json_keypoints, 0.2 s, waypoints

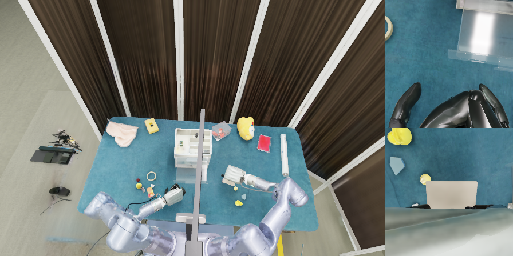R 407 -203 103, 13 -2 -99, 25 97 1, 59, tips -8 92 120, -20 140 139, -23 80 86, -37 79 75, -49 78 59. L 325 120 57, 51 12 -85, 21 -98 -1, 72, tips 29 82 125, 44 142 136, 40 80 83, 47 80 63, 64 78 56. Camera -137 0 1352, 57 4 -82, 9 -100 2
{"right": {"points": [391.3, -200.1, 221.7, 397.1, -240.8, 102.3, 416.8, -164.3, 103.3], "thumb": [-7.9, 92.1, 119.8], "index": [-20.0, 140.0, 138.9], "middle": [-22.8, 80.4, 85.8], "ring": [-37.3, 78.6, 74.6], "little": [-48.8, 78.1, 59.3]}, "left": {"points": [263.3, 105.8, 159.2, 334.2, 75.1, 56.6, 315.0, 164.9, 57.5], "thumb": [29.1, 81.8, 125.2], "index": [43.7, 141.5, 136.2], "middle": [40.0, 79.9, 82.7], "ring": [47.4, 79.7, 62.6], "little": [64.3, 78.1, 55.5]}}

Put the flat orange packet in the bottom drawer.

{"right": {"points": [391.2, -200.1, 221.8, 398.3, -236.2, 102.4, 415.6, -168.7, 103.4], "thumb": [-8.0, 91.7, 120.4]}, "left": {"points": [294.4, 203.6, 174.9, 326.9, 178.7, 56.6, 299.8, 244.5, 56.7], "thumb": [27.1, 86.7, 119.8], "index": [44.7, 132.6, 135.8]}}
